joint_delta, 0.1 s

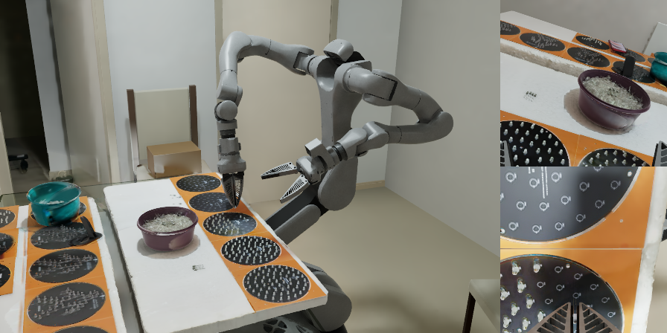R joints 26 -10 -126 -95 -91 39 -18, 439 89 87, 0 27 -96, -100 1 0, 3. L joints 155 0 -14 -167 -33 28 7, 364 264 204, 93 0 -37, 12 -95 29, 119. Camera 977 1675 840, -33 -88 -34, -94 35 0

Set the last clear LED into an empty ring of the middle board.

R497500499501500499501497
